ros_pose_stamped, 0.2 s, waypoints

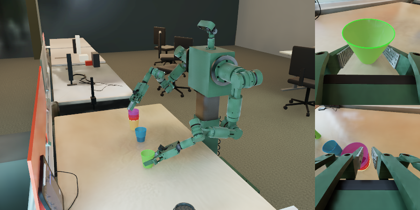R 502 -243 156, 61 38 -70, 42 -90 -12, 22. L 550 308 35, 69 -48 -53, -57 -82 0, 69. Camera 983 1680 902, -32 -88 -34, -94 34 0
right_pose: {position: {x: 0.5017, y: -0.2427, z: 0.1563}, orientation: {x: -0.904, y: -0.178, z: -0.363, w: 0.139}}
right_gripper: {position: 0.0221}
left_pose: {position: {x: 0.5501, y: 0.3081, z: 0.0355}, orientation: {x: 0.835, y: -0.263, z: 0.462, w: 0.145}}
left_gripper: {position: 0.0690}

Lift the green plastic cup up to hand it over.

right_pose: {position: {x: 0.5016, y: -0.2430, z: 0.1559}, orientation: {x: -0.904, y: -0.178, z: -0.362, w: 0.138}}
right_gripper: {position: 0.0260}
left_pose: {position: {x: 0.5508, y: 0.3072, z: 0.0364}, orientation: {x: 0.835, y: -0.263, z: 0.461, w: 0.145}}
left_gripper: {position: 0.0620}
